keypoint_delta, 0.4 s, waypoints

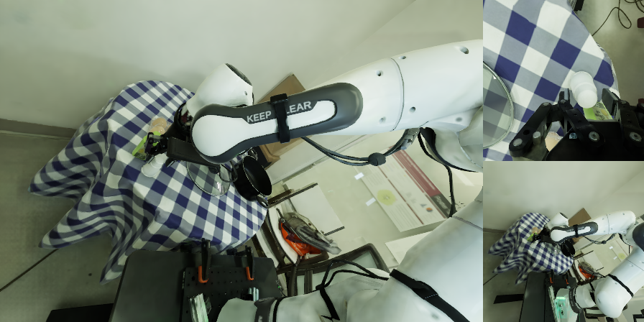R 62 399 365, 2 100 -1, -91 1 -42, 52. Camera 461, 48 45 76, 68 -73 0

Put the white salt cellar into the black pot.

R501500500449501481544500525
